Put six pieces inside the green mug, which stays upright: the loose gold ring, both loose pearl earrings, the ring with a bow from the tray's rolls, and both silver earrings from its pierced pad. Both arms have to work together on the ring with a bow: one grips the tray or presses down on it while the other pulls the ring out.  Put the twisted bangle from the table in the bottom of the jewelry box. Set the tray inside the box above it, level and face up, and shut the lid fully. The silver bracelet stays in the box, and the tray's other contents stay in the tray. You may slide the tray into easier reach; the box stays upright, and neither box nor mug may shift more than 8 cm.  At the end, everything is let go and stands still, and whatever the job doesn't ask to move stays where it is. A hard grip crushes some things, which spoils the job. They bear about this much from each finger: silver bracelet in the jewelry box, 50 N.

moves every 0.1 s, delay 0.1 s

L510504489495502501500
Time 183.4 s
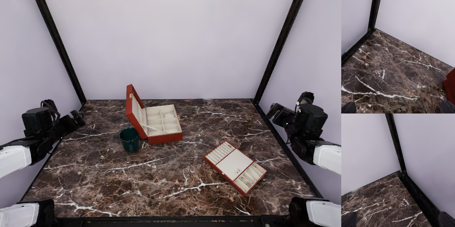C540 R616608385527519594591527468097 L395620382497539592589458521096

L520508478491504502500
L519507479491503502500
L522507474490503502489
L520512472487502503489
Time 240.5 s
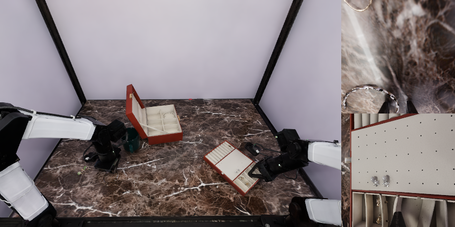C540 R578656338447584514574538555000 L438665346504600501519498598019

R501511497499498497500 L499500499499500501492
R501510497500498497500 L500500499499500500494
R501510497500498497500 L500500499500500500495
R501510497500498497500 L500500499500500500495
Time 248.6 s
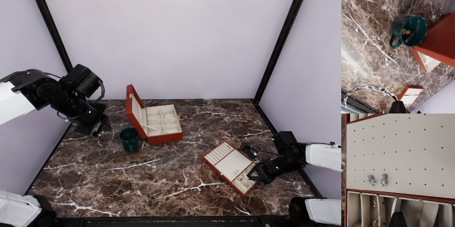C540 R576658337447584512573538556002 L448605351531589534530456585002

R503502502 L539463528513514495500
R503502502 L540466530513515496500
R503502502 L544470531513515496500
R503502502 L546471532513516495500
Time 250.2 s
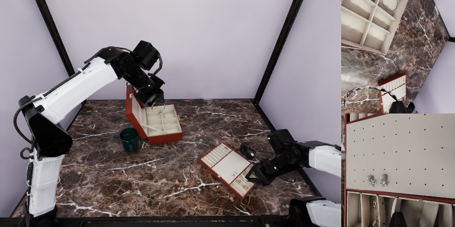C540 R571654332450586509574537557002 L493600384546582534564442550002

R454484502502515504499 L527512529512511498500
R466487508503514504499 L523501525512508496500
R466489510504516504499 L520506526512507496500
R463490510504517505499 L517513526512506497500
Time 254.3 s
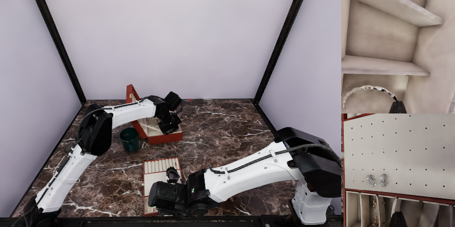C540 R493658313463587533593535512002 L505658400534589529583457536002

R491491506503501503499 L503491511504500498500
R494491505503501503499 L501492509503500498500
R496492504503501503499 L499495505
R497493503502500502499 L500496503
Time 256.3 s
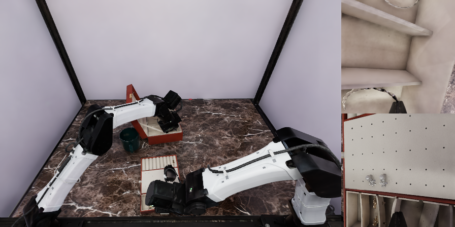C540 R490656315461585536592537513002 L506657403535588532582455534002

L501495500
R501503499 L500495501501499499514
R501505500498500499499 L500495500501499499510
R501508500 L500496500500499500507
R501510500497500499499 L501498501
R500512499496500498499 L500493502501499499500
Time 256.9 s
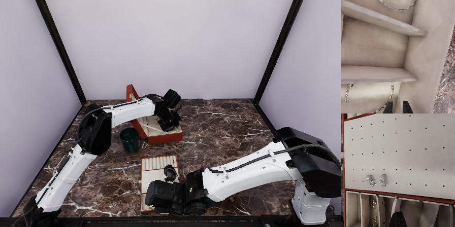C540 R490656315461585536592537513002 L506655403535588532582454534013

R500514499496500498499 L500485502
R500514499496500498499 L500478501502500498500
R501514500496500498499 L500469501503500497500
R501514500497500498499 L499458497504500497500
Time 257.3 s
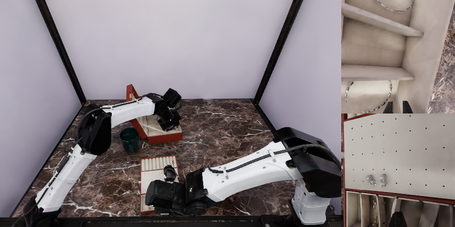C540 R490656314460585535592538513002 L506653403536587533582454534012

R501514501497500498499 L497451493504501497500
R501513501497500498499 L491463479500504501505
R501514501497500498499 L485479467497506506505
R501513500498500498499 L482497459493508510500
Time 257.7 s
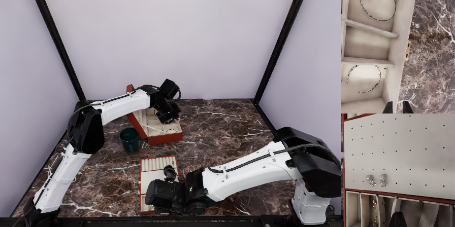C540 R490656314460585534592538512002 L505639402540584537580449532015

R501512499 L483513450490510514505
R501509498 L486520447489511516505
R501504499 L486522447488511516500
R501504499 L490520446488511517500
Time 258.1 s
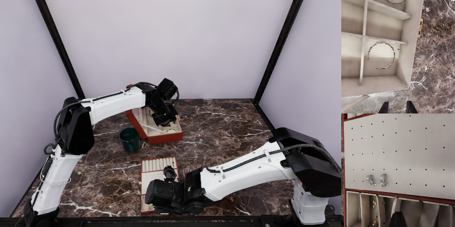C540 R490658315461586533592537512002 L501638390534589528586458529021

R501504498 L492517446488511517500
R501504498 L494516449489510516500
R501504499 L497515447488510517500
R501504499 L500514448488510517500
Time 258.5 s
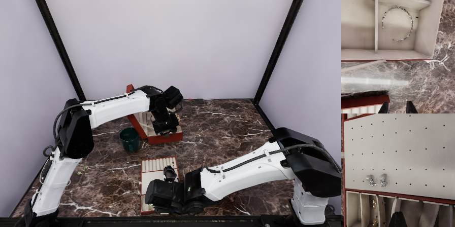C540 R490658315461586533592537512002 L500641376525595516592471525021

R501504499 L502514453489509516500
R501504499 L501527456488508518500
R501504499 L496541459487507519500
R501504499 L493544464487505519500
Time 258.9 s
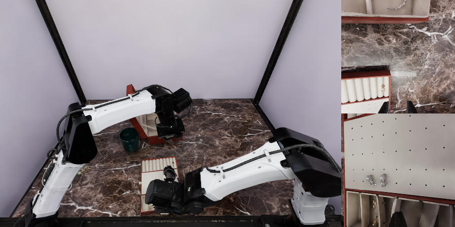C540 R490658315461586533592537512002 L504638364520598509596479518021

R501504499 L492539469489504517500
R501504499 L495530475491503513500
R501503499 L496528481493502511500
R501504499 L495529485494501509500
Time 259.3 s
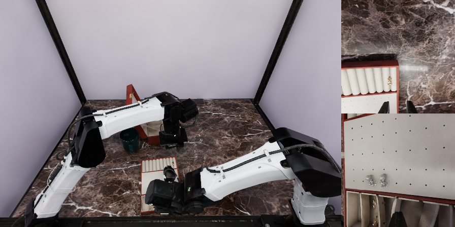C540 R490658315461586533592537512002 L504643357510599502598489514021

R501504499 L495532488494501509500
R501504499 L494533490495500508500
R501504499 L495536489495501508500
R501503499 L495538489494501508500
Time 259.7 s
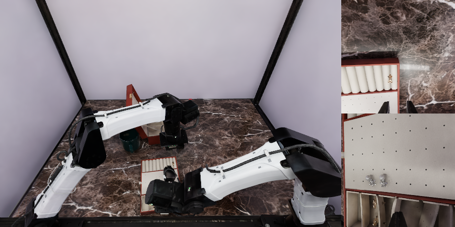C540 R490658315461586533592537512002 L504645356509600501599491514021

R501504499 L497533490495501507500
R501504499 L498529491496501507500
R501504499 L497529490495501507500
R501504499 L496529490495501507500
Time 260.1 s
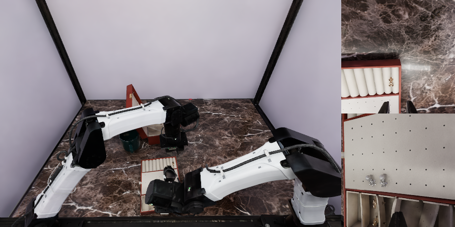C540 R490658315461586533592537512002 L504647356508600501599491514021

R501504499 L495529491495500507500
R501504499 L495529491495500507500
R501504499 L495528491495500508500
R501504499 L496525491495501507500
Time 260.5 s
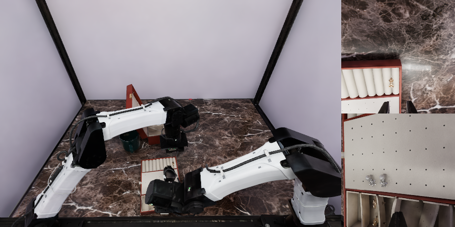C540 R490658315461586533592537512002 L504648355507600500599493514021

R501504499 L496518492496501505500
R501504499 L497506495498500502500
R501504499 L498496498
R501504499 L500493500
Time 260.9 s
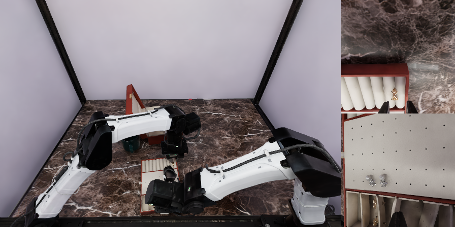C540 R490658315461586533592537512002 L503656353502600497599499514021

R501504499 L500492500
R501504499 L501492501
R501504499 L500493501
R501504499 L500493501
R501503499 L500493501
R501504499 L500493501
R501504499 L500493501
R501504498 L500495501
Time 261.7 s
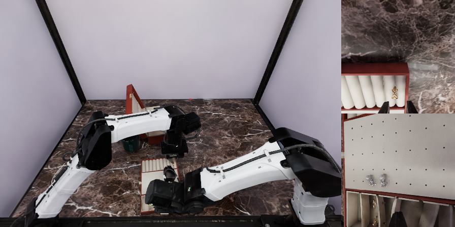C540 R490658315461586533592537512002 L503655353502600497599498514021

R501504499
R501504499
R501503499
R501504499
R501504499
R501504499
R501504499 L500505501
R501504499 L499508502
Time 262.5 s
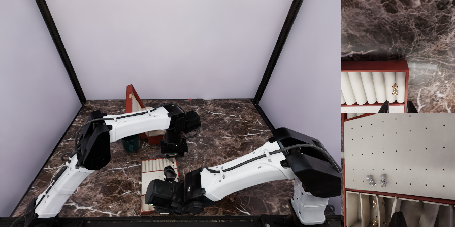C540 R490658315461586533592537512002 L503654353503600497599498514021

R501504499 L498512502
R501504499 L498515502
R501504499 L500510503
R501504499 L502507504
R501504499 L503507505502501499500
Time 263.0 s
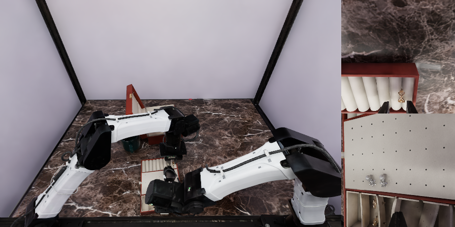C540 R490658315461586533592537512002 L501657352500600496599501514021

R501504499 L501508504
R501503499 L502508504
R501503499 L501511503501501499500
R501504499 L500511503
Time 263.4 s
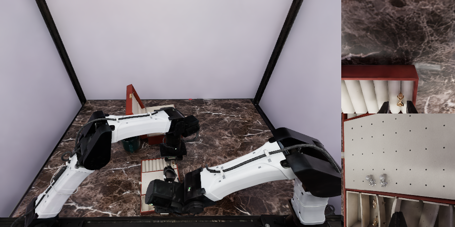C540 R490658315461586533592537512002 L501659352500600496599500514021

R501504499 L501508503
R501504499 L501506503
R501504499 L501507503
R501503499 L501507503
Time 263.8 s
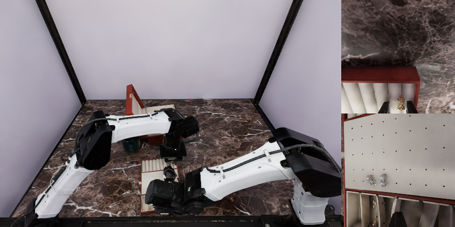C540 R490658315461586533592537512002 L501659352500600496599500514021

R501504499 L501507503500501500494
R501504499 L501506503500500500494
R501504499 L501506503500500500489
R501503499 L499506503500500501491
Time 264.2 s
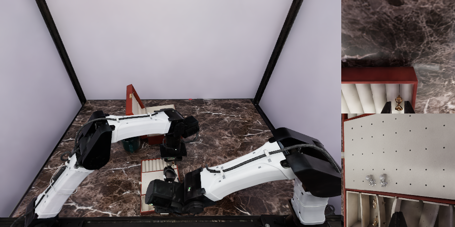C540 R490658315461586533592537512002 L502659352502600496599499514015

R501504499 L499506502500500501492
R501504499 L499506502500500502495
R501504499 L500506502
R501504499 L500505502
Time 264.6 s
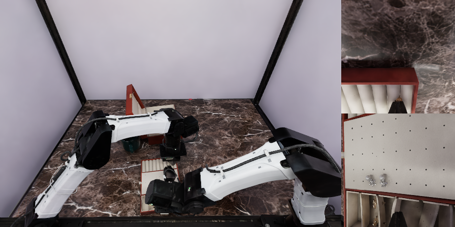C540 R490658315461586533592537512002 L501659353502600496599499514003

R501504499 L500505501
R501504499 L500505502
R501504499 L500505501500501501504
R501504499 L500505502
R501504499 L500505501
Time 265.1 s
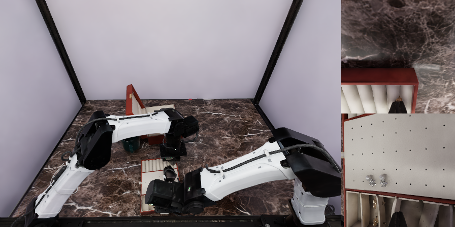C540 R490658315461586533592537512002 L501659353501600496599499514003

R501504499 L500505501
R501504499 L500505501
R501504499 L500505501
R501504499 L500505501
R501503499 L500505501
R501503499 L500495501
R501504499 L500486501
R501504499 L500476501
R501504499 L499467501
